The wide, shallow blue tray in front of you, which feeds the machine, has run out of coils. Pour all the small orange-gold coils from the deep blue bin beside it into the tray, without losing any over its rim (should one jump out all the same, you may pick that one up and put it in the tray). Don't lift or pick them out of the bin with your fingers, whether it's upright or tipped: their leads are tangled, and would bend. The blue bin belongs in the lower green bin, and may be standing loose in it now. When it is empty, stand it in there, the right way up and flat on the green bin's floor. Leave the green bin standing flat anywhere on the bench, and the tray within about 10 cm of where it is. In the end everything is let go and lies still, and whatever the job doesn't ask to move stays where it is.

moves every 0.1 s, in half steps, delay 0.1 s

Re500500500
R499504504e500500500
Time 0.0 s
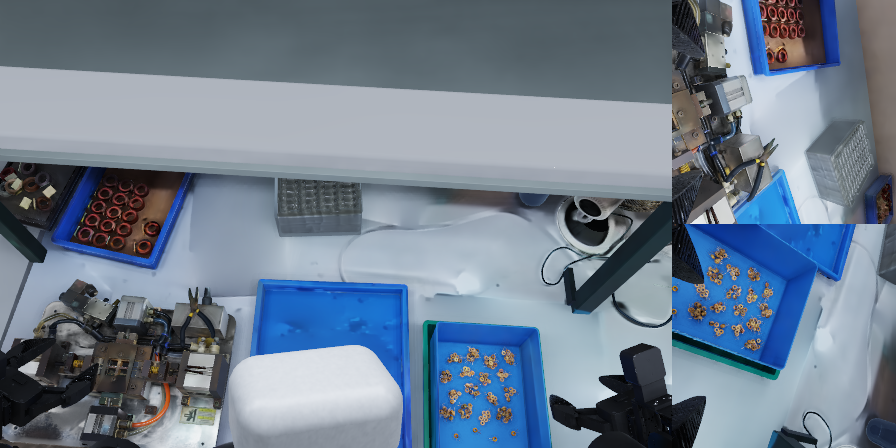C561 R604757312479582553594502533093e585734216 L387757327538559572589499454093e413737216

R497508509501498497500e499498498
R494510513503498495500e501498496
R492514515503496495500e500498494
R487516519503496495500e501498496
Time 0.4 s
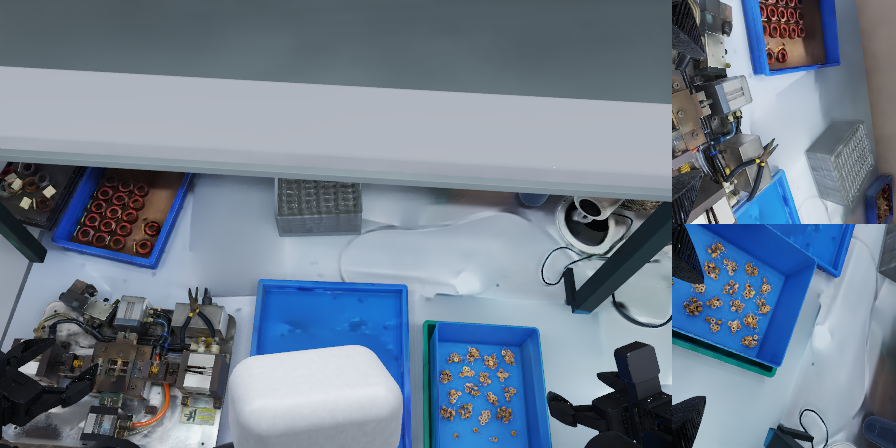C561 R604758315481582554594499534093e585734215 L387757327538559572589499454093e413737216

R485518524504496494500e501496496
R479520526504496494500e500496494
R477522526504496494500e502496493
R470522531506494494500e501494491
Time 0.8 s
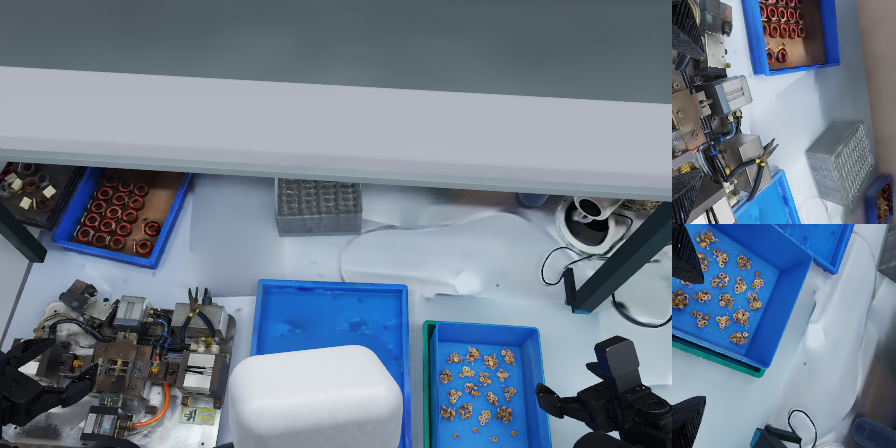C561 R601762320484581557593494536093e585733214 L387757327538559572589499454093e413737216

R466522532508496493500e501494489
R462522531509496495500e499494490
R457522529510496497500e499494490
R455520529510500497500e501494489
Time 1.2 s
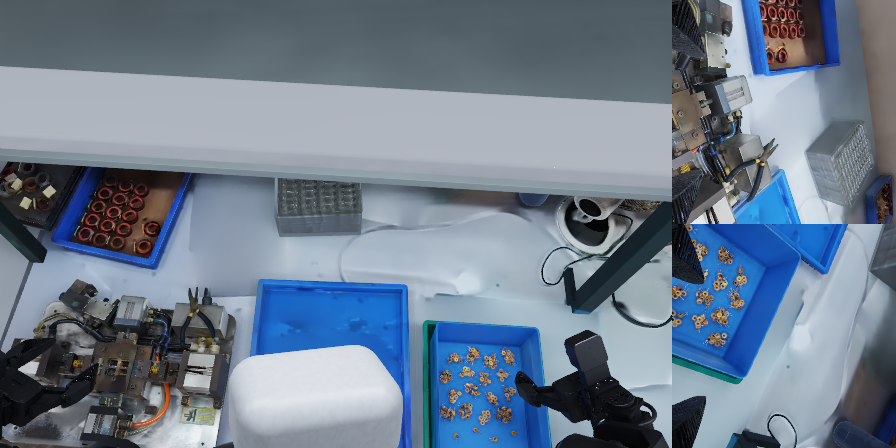C561 R595766327486577562592487537093e585732212 L387757327538559572589499454093e413737216

R450520527510500499500e501492491
R445518524508500499500e501492489
R445520518509504501500e501492489
R440514515509504503500e500492487
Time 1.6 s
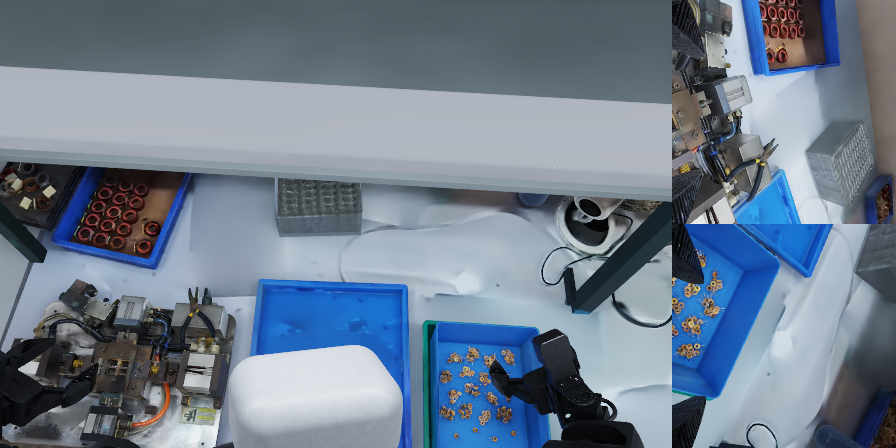C561 R585769333488572568592483534093e585731210 L387757327538559572589499454093e413737216

R442516508508506504500e500492487
R443514506508508504500e501492489
R442514498504508505500e501492489
R445512493502510506500e499492490
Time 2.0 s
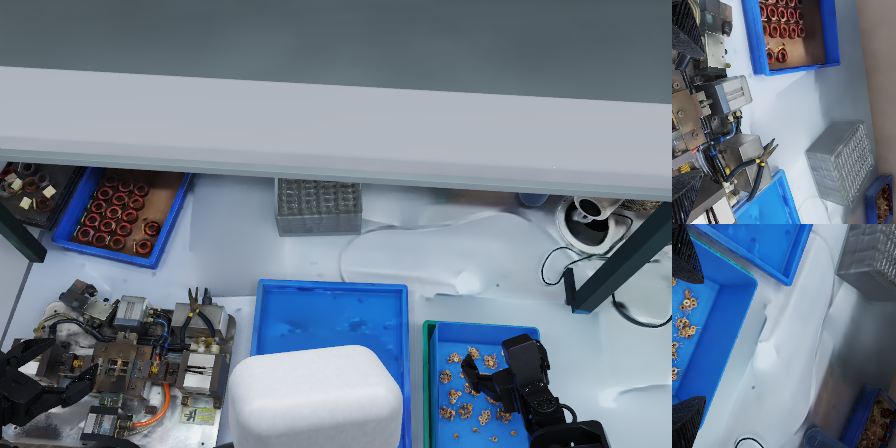C561 R574772336491567573595483527093e585729208 L387757327538559572589499454093e413737216

R448512489502512506500e498492488
R450512482502512506500e500490485
R455512477500512506500e500488485
R459514471496512508500e498490488
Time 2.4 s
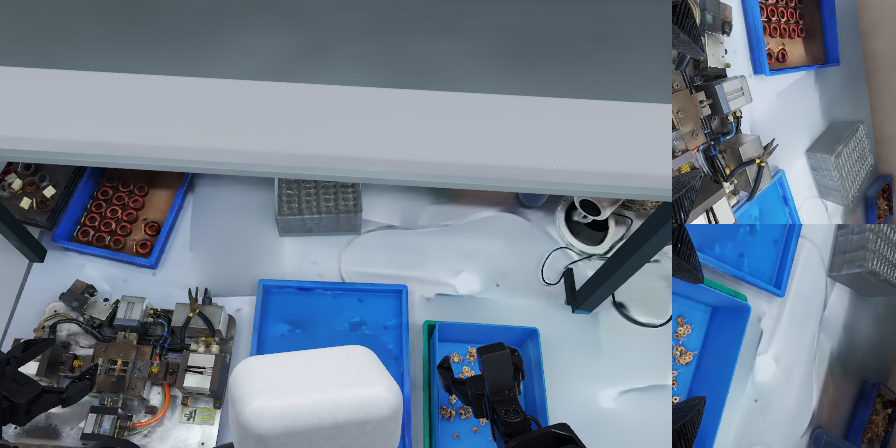C561 R565774334496566575598486517093e584728206 L387757327538559572589499454093e413737216

R463514470496514508500e499492490
R467512469496514506500e499492490
R469514464493512504500e499494492
R472510465493512504500e500494494
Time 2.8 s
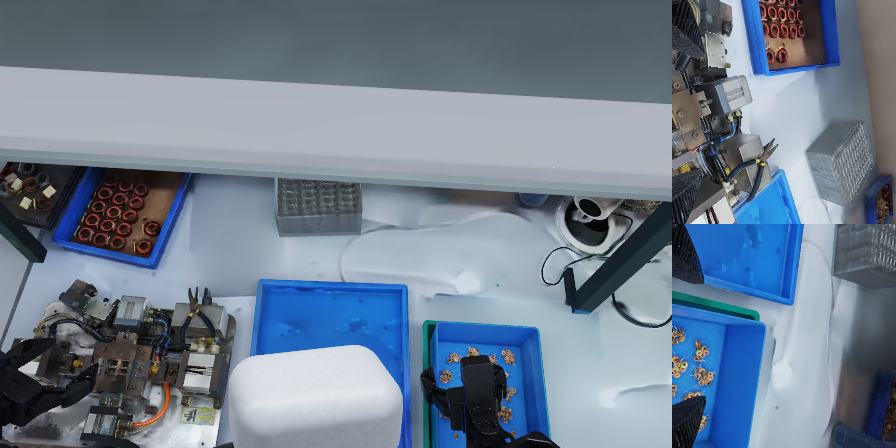C561 R559776328502568574599491507093e584726203 L387757327538559572589499454093e413737216

R476510466491512505500e501494496
R479508467490510503500e501496496
R484506471492508502500e500494494
R486506475494506502500e499494492
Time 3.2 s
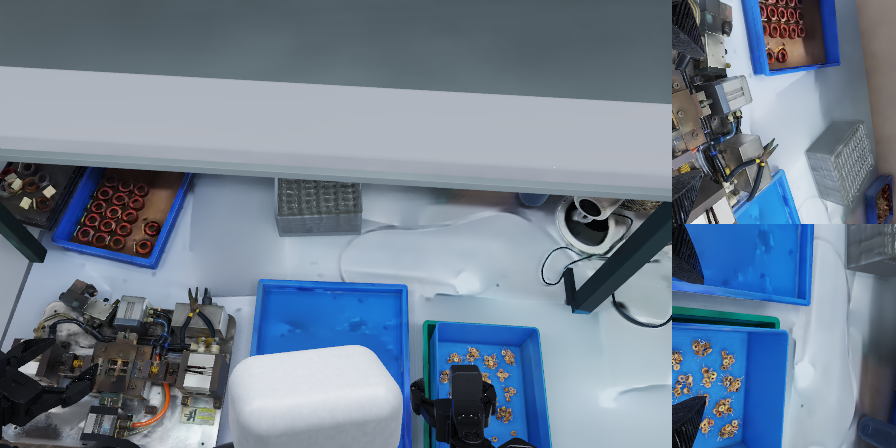C561 R555778321506572569600493498093e584725202 L387757327538559572589499454093e413737216

R491506478496506501500e500494494
R490504482496504501500e500494494
R494504487e501498497
R497502497e500498500
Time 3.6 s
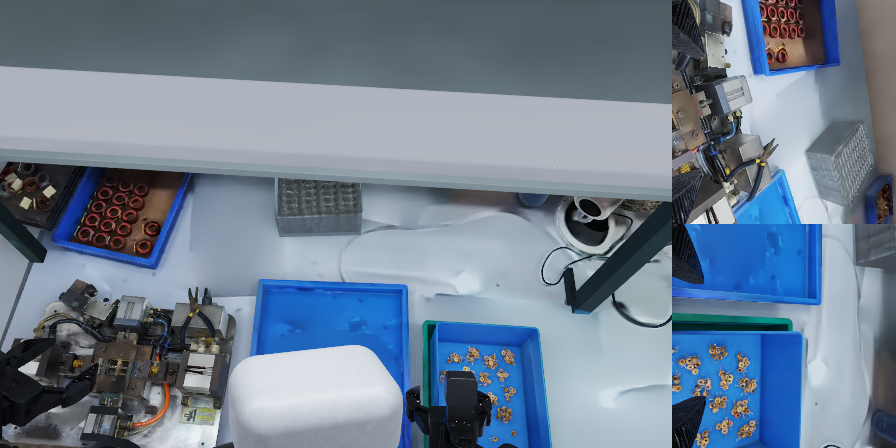C561 R553779317508574567600494495093e584724201 L387757327538559572589499454093e413737216

hold
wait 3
R501522502499502503500e503500501
R502574506e506502506
R500616500e509502510
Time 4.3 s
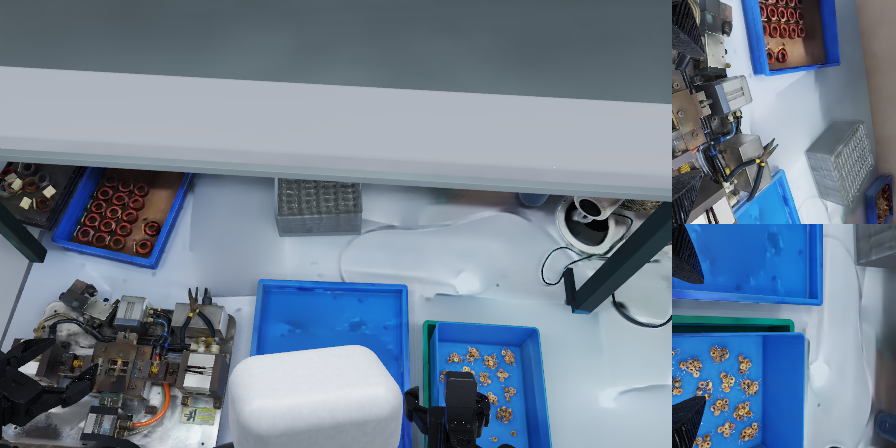C561 R553782318508574567600495493093e584724201 L387757327538559572589499454093e413737216

R494604487497498499500e509502510
R492550488e504502505
R494512496
hold
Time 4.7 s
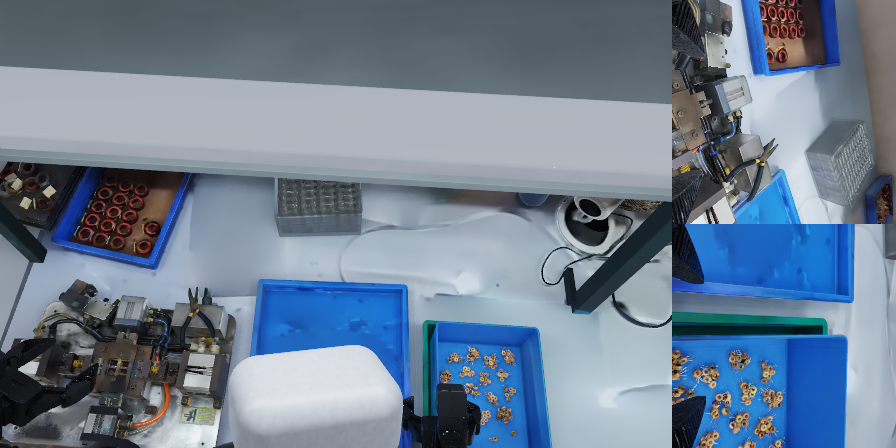C561 R553798317508574566600494494093e586724202 L387757327538559572589499454093e413737216

hold
hold
R498500501500500500460
R498500501500500500460
R500500500500500500460
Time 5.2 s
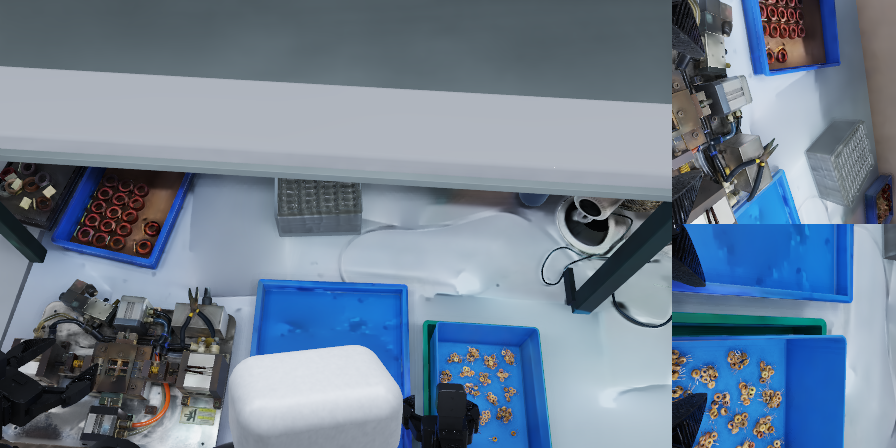C561 R553798317508574567600494494081e586724203 L387757327538559572589499454093e413737216

R500500500500500500460
R500500500500500500460
R500500500500500500460
R500500500500500500466
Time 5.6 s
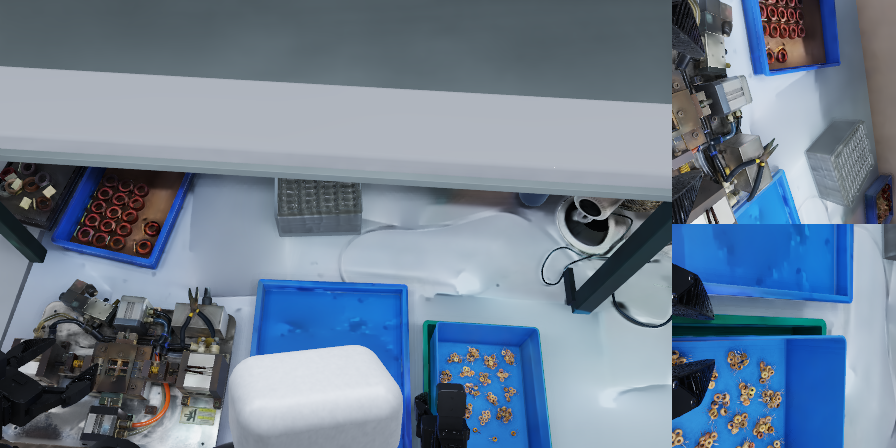C561 R552798317508574567600494494027e586724203 L387757327538559572589499454093e413737216

R500500500500500500481
R500500500500500500494
R500500500500500500495
R500500500500500500495
hold
R500484500
R500468500
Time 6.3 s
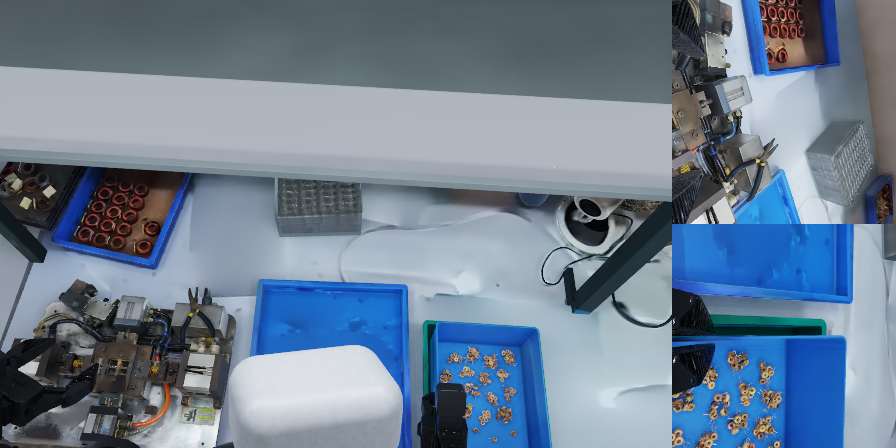C561 R552797317508574566600494494006e586724202 L387757327538559572589499454093e413737216

R501442504
R506424511
R506410513
R506404511
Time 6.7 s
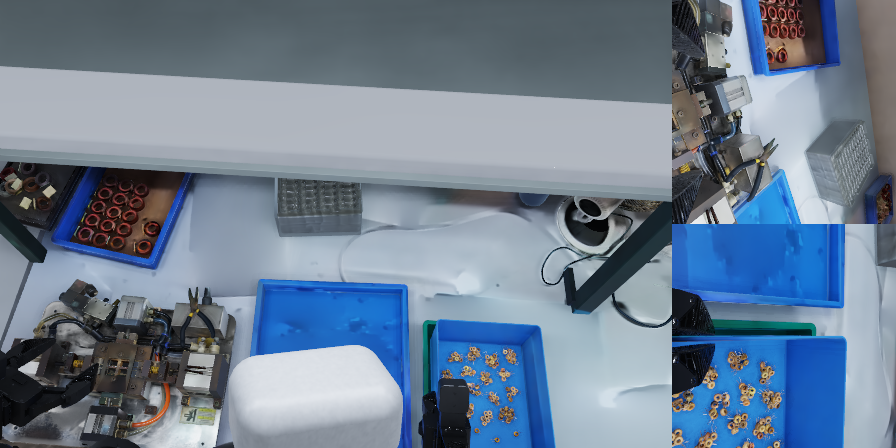C561 R551788316507576565600495495006e586723202 L387757327538559572589499454093e413737216

R506434511
R507468515506502498495e509500508
R506492506e511500507
R505492509
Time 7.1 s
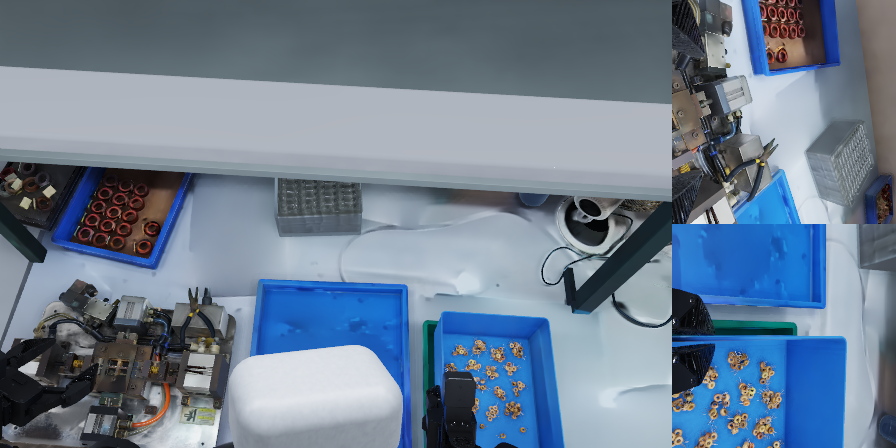C561 R552779316508575565600495495006e586724202 L387757327538559572589499454093e413737216

R504492507
R504492507
R502494506
R501494504
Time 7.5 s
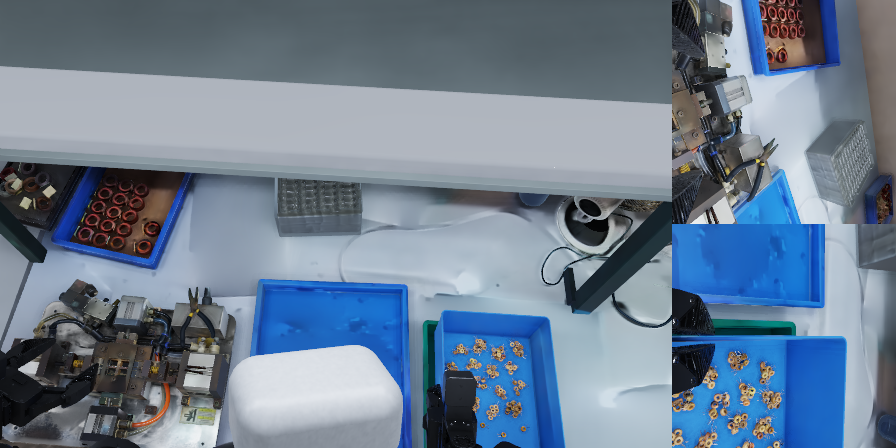C561 R552778316508575566600495494006e586724203 L387757327538559572589499454093e413737216

R501496502
hold
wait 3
R490484507501500510495
R478466516502498520495
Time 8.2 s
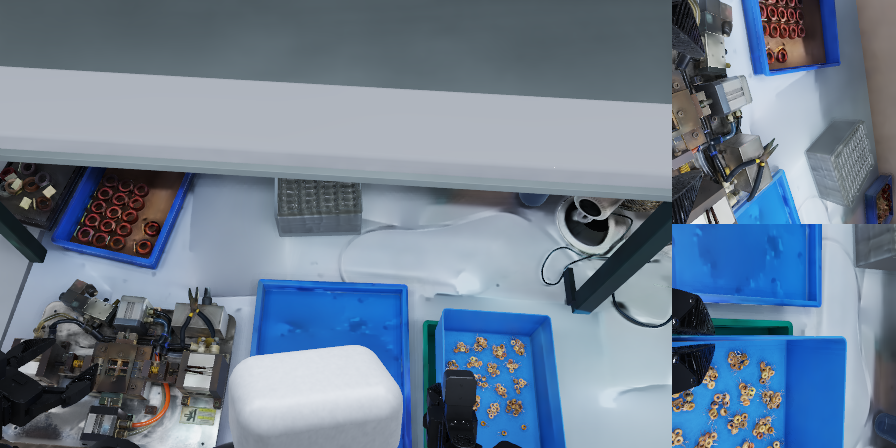C561 R552777317507575566600496494006e586724203 L387757327538559572589499454093e413737216

R464446531503498528495
R459436541503498535495
R455430548506498538495e512528549
R460436545503498537495e518520549
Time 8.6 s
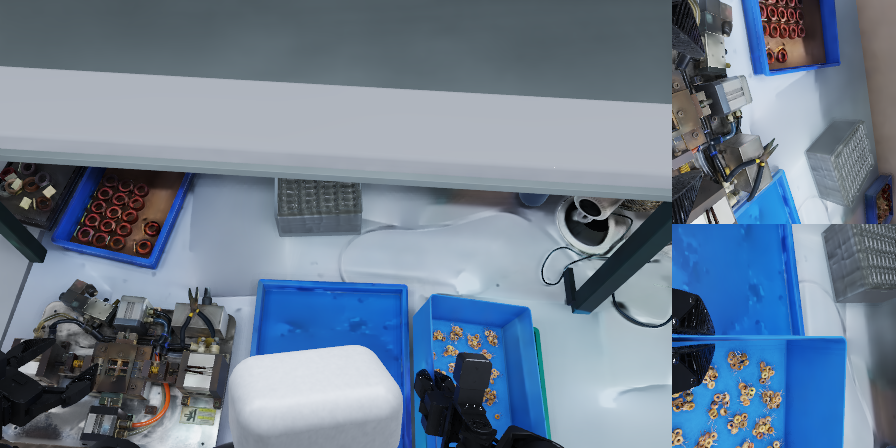C561 R543767322488574566598519496006e585729208 L387757327538559572589499454093e413737216

R455444538502498537495
R452446539502498539495
R451450537502498539495
R447452536502496539495
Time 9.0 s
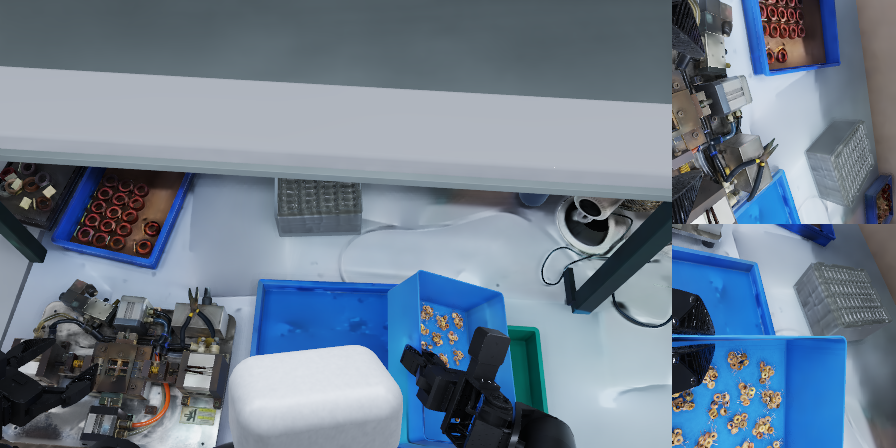C561 R533755330468567567589545498006e587733217 L387757327538559572589499454093e413737216

R443454533500496540495
R442458529501496542495
R457478518501496542495
R475498508499496542495
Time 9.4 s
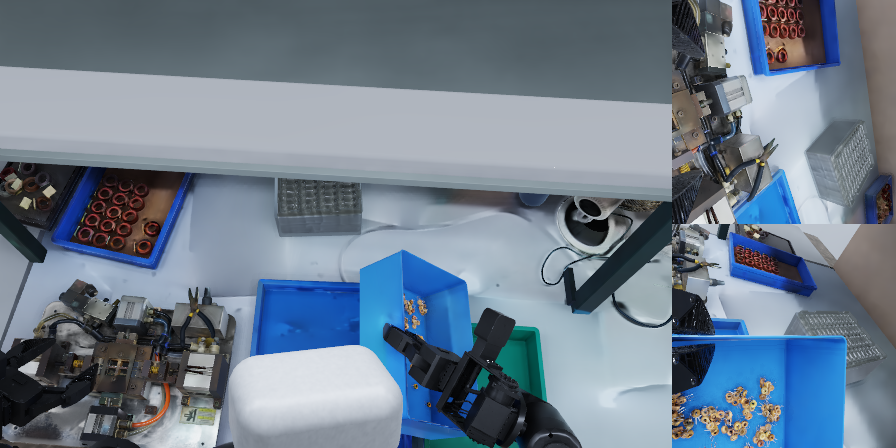C561 R523747336450555567574568500006e585737222 L387757327538559572589499454093e413737216

R484514503496496541495
R484518503499496542495
R484506501499496542495
R483496499497496543495
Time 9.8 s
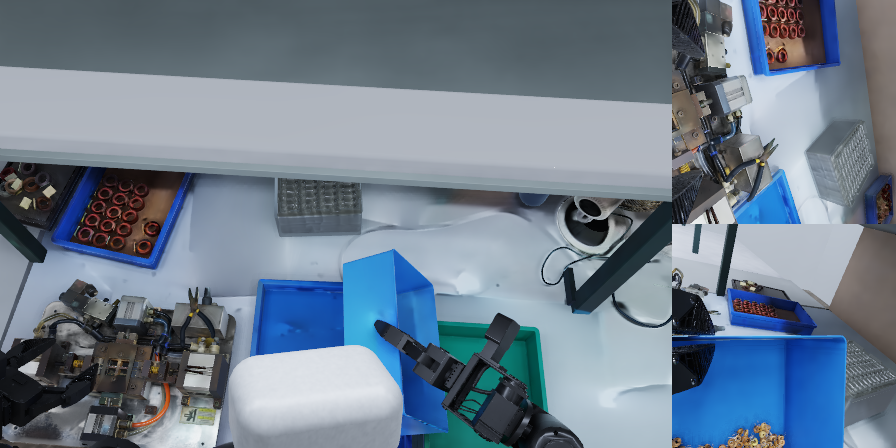C561 R520749337435538565552585502006e579738218 L387757327538559572589499454093e413737216

R481496500497496543495
R480506498497496543495
R480510498498496545495
R480510498498496545495e498504507
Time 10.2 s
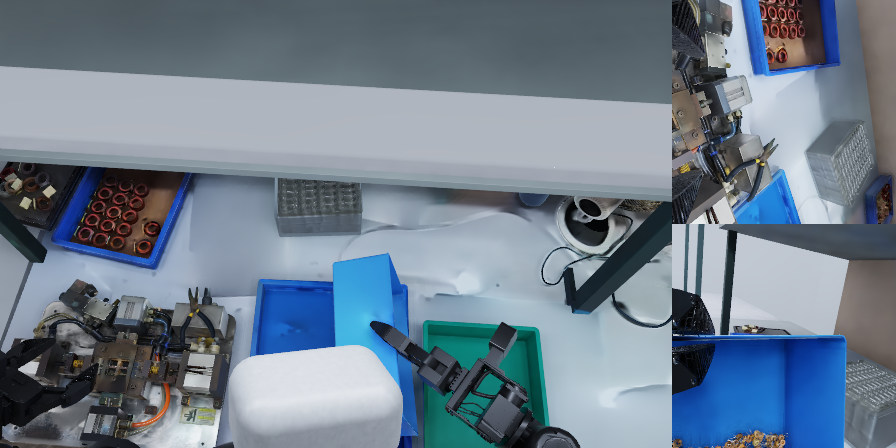C561 R517751337425520563526596501006e576740218 L387757327538559572589499454093e413737216

R480504498498496545495e505502509
R480500496497496543495
R485500492498496545495
R493498490498496547495
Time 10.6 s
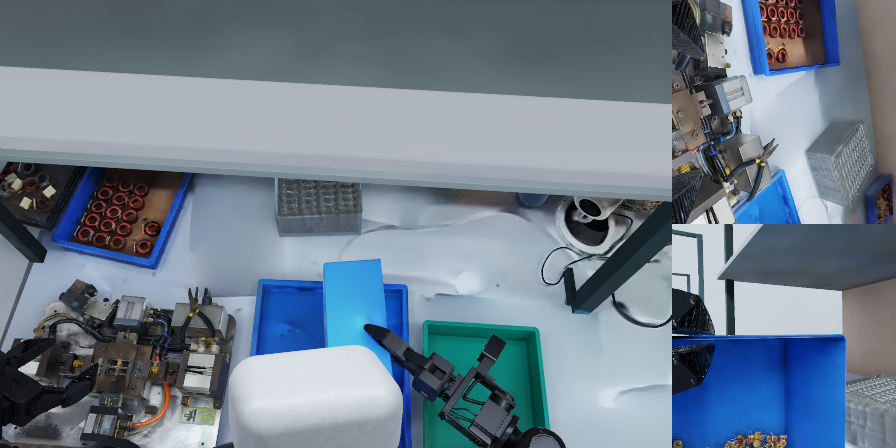C561 R514754337421499562498600499006e575741220 L387757327538559572589499454093e413737216

R496504493498498540495e502506520
R498508494497498537495e504506520
R497506490498498532495
R496500493499500530495
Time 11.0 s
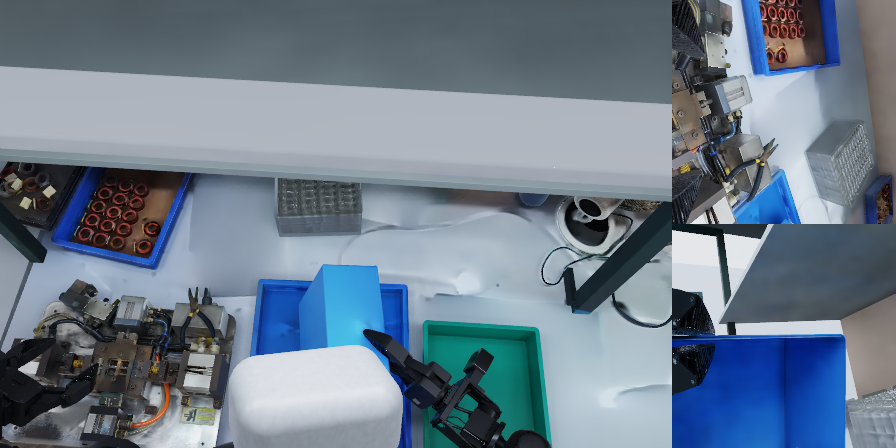C561 R514757335423481561474596497006e574742223 L387757327538559572589499454093e413737216

R497496497500500525495
R497496499499498523495e506504519
R500494500501500523495e509502520
R500494500500500521495
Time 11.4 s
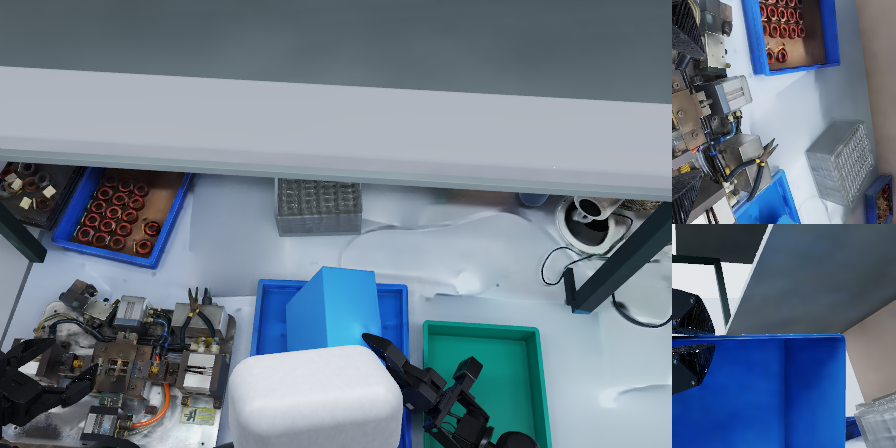C561 R513759335426471561460592496006e573744226 L387757327538559572589499454093e413737216

R499488498499500521495
R499478498499500521495
R502466499501500523495
R503460501500500521495
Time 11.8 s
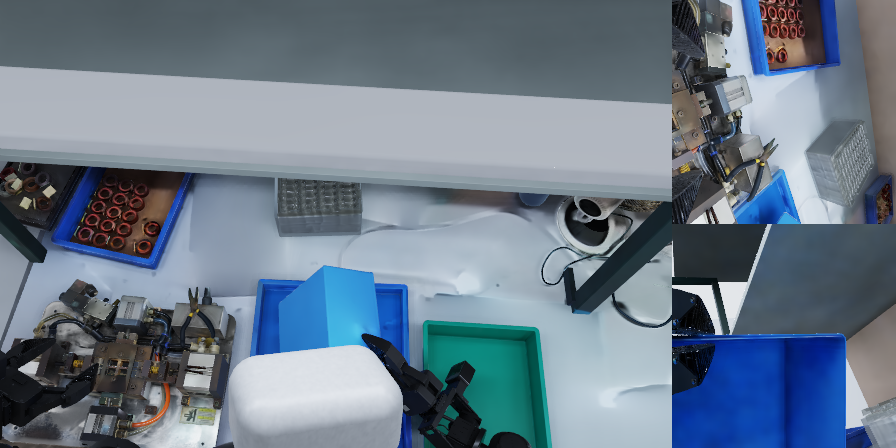C561 R513759335430465562451587494006e573744228 L387757327538559572589499454093e413737216

R503460501500500521495e506500504
R501460497501500523495e508498504
R501462496501500523495
R501464497500500521495
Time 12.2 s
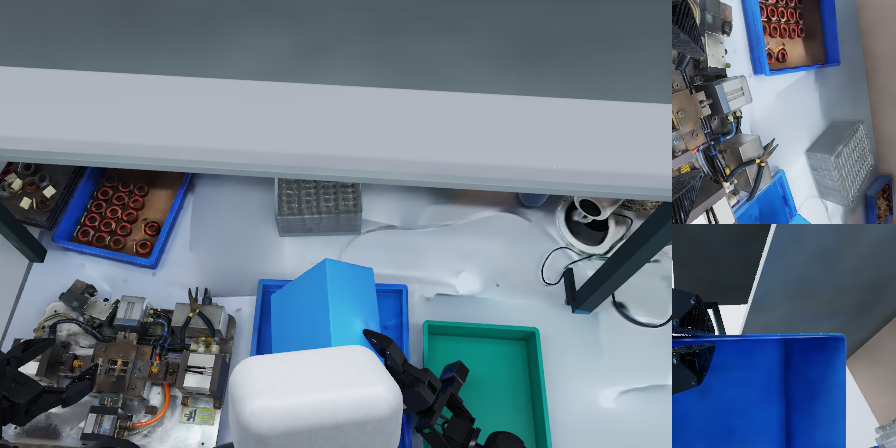C561 R513753335434457562442581494006e573744229 L387757327538559572589499454093e413737216

R504464499499500521495
R504464499499500521495
R501478497500500515495
R501490497501500508495e506500504
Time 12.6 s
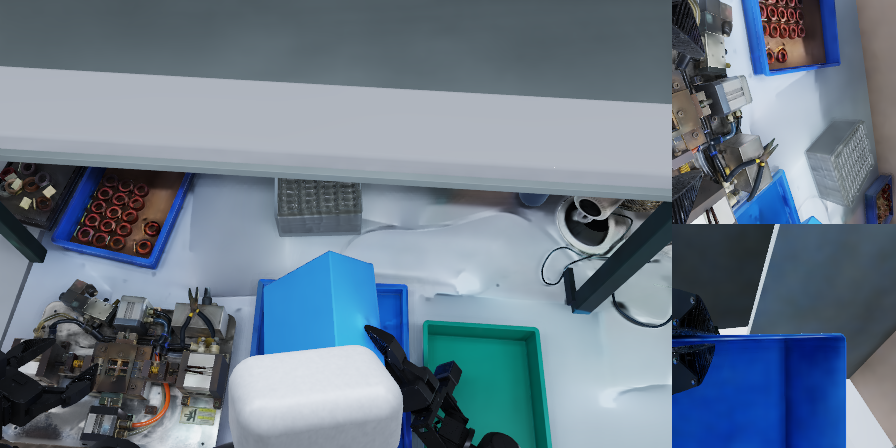C561 R513748335439451562434575494006e572745229 L387757327538559572589499454093e413737216

R504492499500500506495e508498504
R504490499500500506495
R504488499502500506495
R502490499
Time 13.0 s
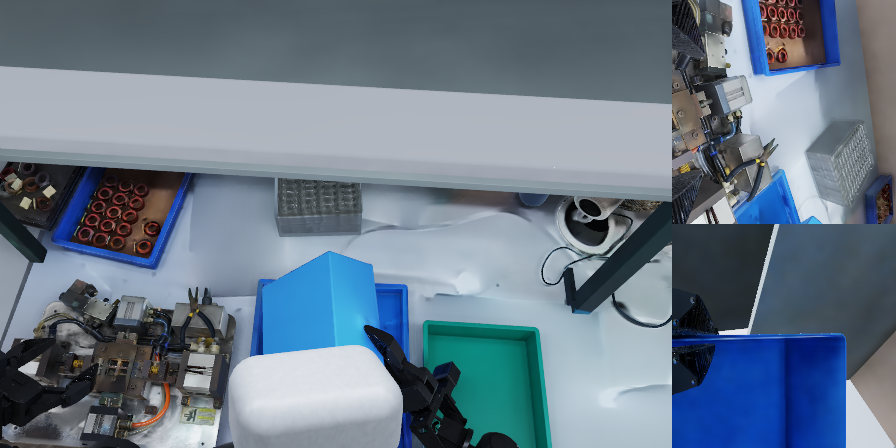C561 R513748335439451562433574494006e573745229 L387757327538559572589499454093e413737216

R502492499
hold
hold
hold
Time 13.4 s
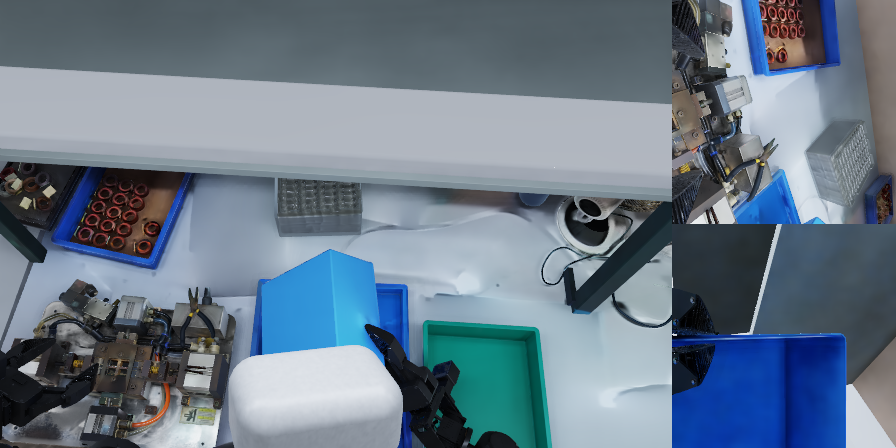C561 R514747335440449562432573494006e573744229 L387757327538559572589499454093e413737216

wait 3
R504498501499500484495
R510496499500500466495
R518492498502502460495
R516490499502502460495
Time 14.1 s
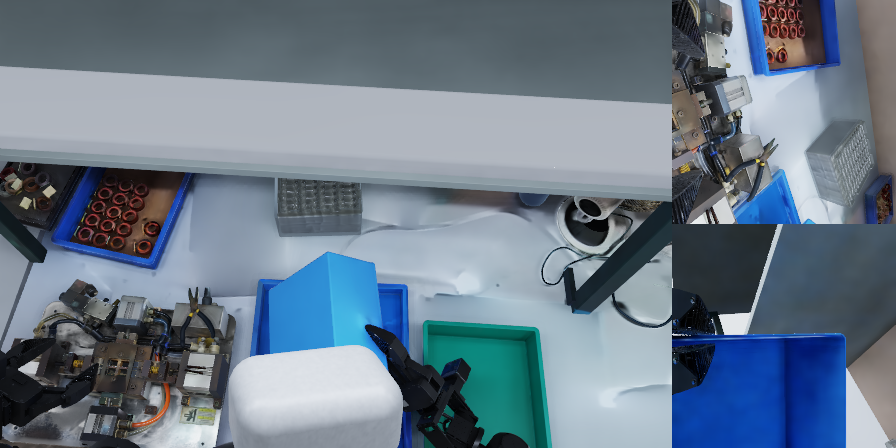C561 R514747335433459562444582493006e577742226 L387757327538559572589499454093e413737216

R515490500502500461495
R515490500502500461495
R517490501502502460495
R516490499504502459495
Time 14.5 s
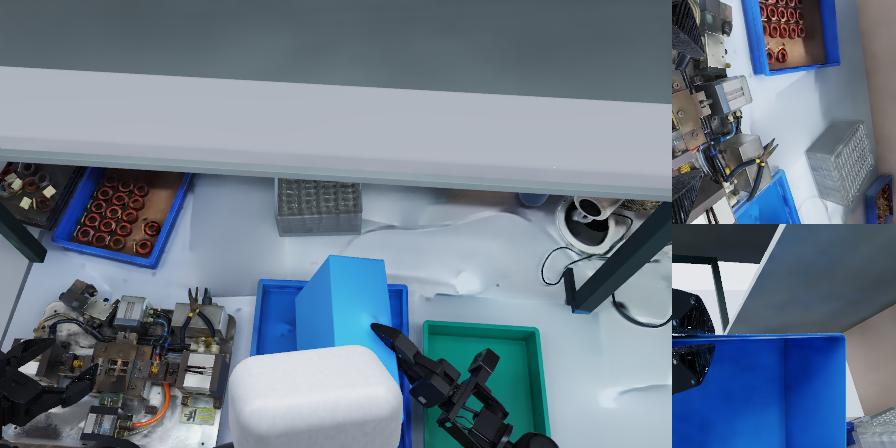C561 R517746335424480562470595494006e584736220 L387757327538559572589499454093e413737216

R517490501504502459495
R515492501502502460495
R515490501502502460495
R515490501502502460495
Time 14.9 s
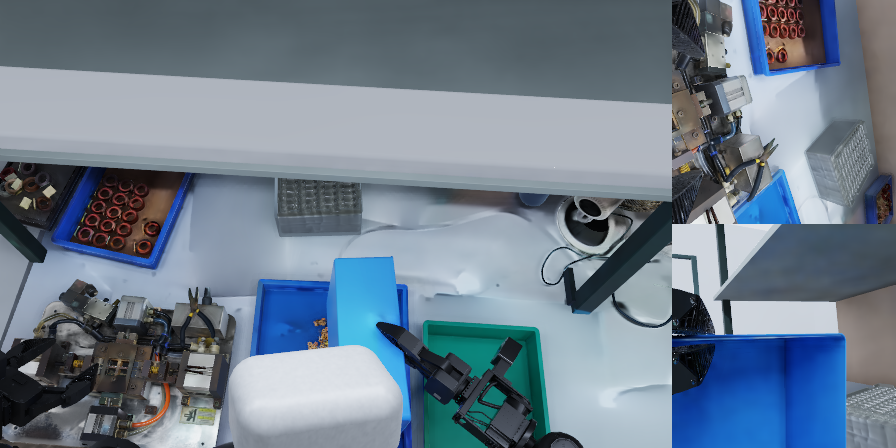C561 R520744335422502563498600495006e589731216 L387757327538559572589499454093e413737216

R517490501504502459495
R517490501504502459495
R518490503502502460495
R518490505502502460495
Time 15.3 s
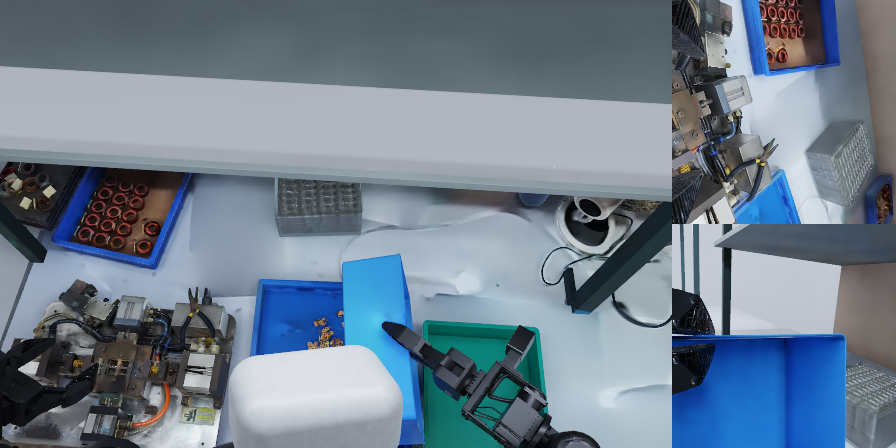C561 R522743334426524563527596496006e594726214 L387757327538559572589499454093e413737216

R518490505502502460495
R518488505504502459495
R516486505504500459495
R519486507504500459495
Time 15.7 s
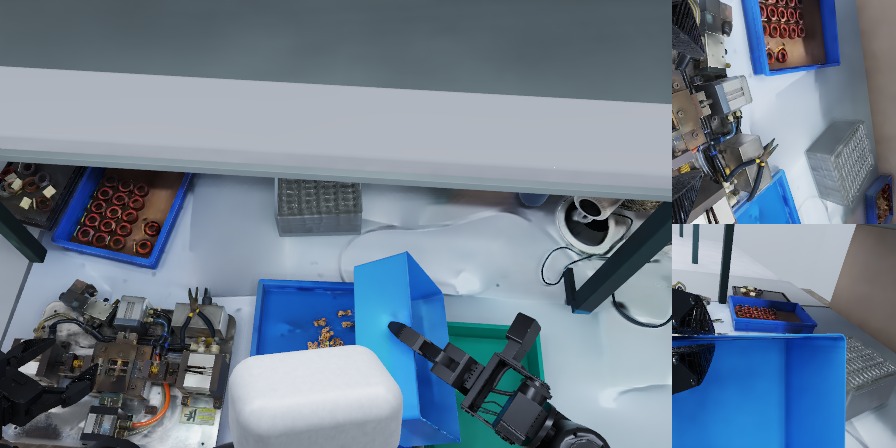C561 R525742334437544563554584495006e600722217 L387757327538559572589499454093e413737216

R519486507504502459495
R517486507504502459495
R515484508504502461495
R517484507505502458495
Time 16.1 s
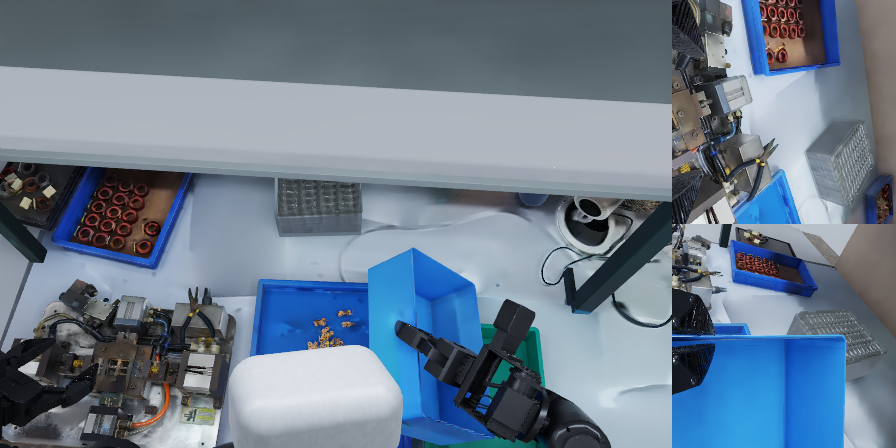C561 R529741334452561564576565495006e607719225 L387757327538559572589499454093e413737216

R511488507505500475495
R504490507504500492495
R508498506
R509498508
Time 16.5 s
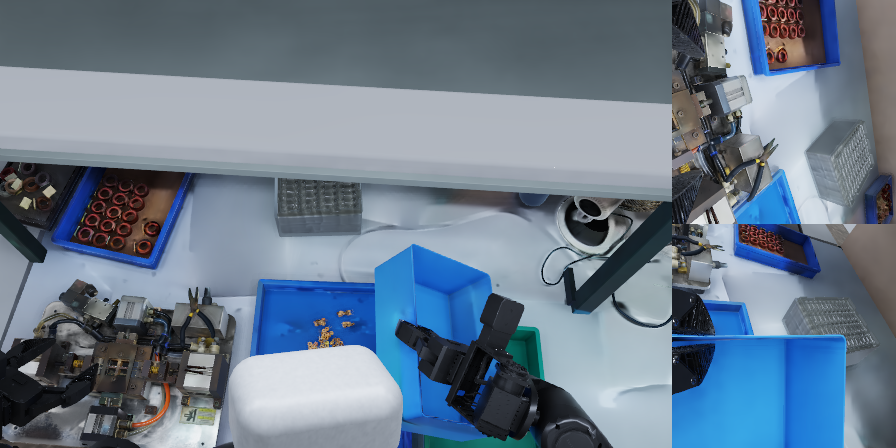C561 R529739334460565564584554497006e611716232 L387757327538559572589499454093e413737216

R509498508
R509498508e496506499
R508500506
R504498505
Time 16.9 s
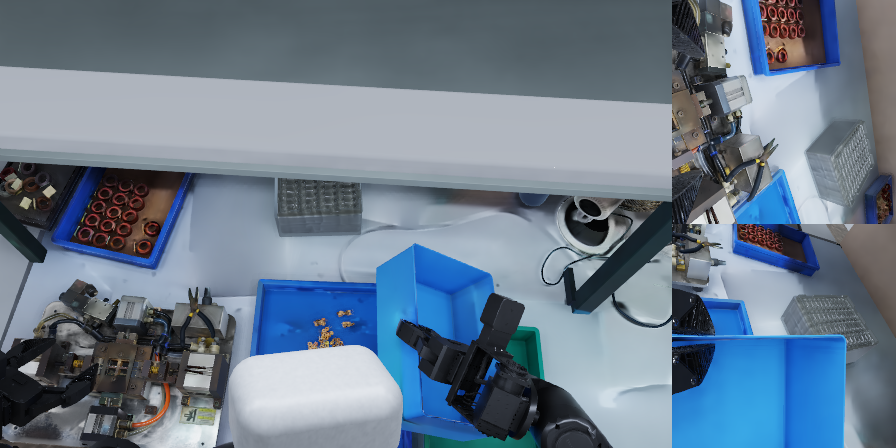C561 R530739334461566565585553496006e611717232 L387757327538559572589499454093e413737216

R503500503
hold
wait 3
R502506499e499502498
R508520498500500494495e498502492
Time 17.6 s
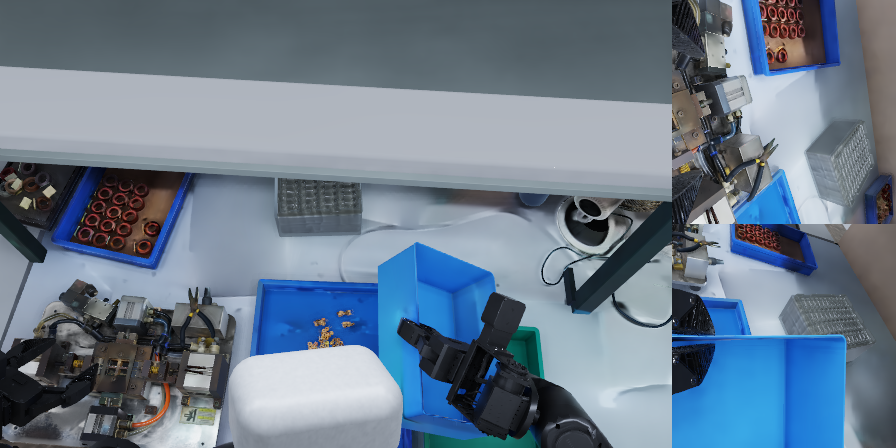C561 R530739335462565565585553496006e610717231 L387757327538559572589499454093e413737216

R517538493500502487495e495502485
R522556484500504481495e493502477
R526570475498502475495e491502471
R527576468498500473495e488502468
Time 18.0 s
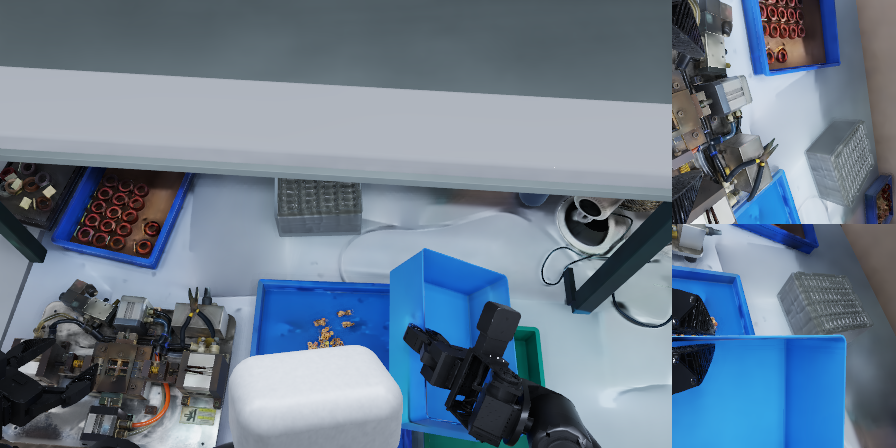C561 R535748334472568567590542495006e609717228 L387757327538559572589499454093e413737216

R533578466497502472495e486500464
R533578458496502470495e486498463
R533572454496500470495e487494460
R533564452496498470495e487492460
